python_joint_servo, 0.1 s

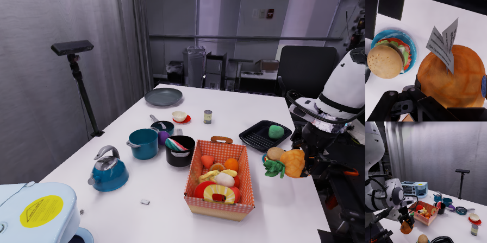R joints 1 2 -13 -167 -61 174 32, 323 -21 106, 10 -13 -99, -27 95 -15, 76. Camera 518 512 525, 27 -81 -51, -95 -32 0
arm.servo_j([0.015, 0.042, -0.232, -2.918, -1.058, 3.039, 0.555])
arm.gripper.move(0.076)

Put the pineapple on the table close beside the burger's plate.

arm.servo_j([0.045, 0.298, -0.301, -2.726, -1.737, 3.119, 1.221])
arm.gripper.move(0.036)
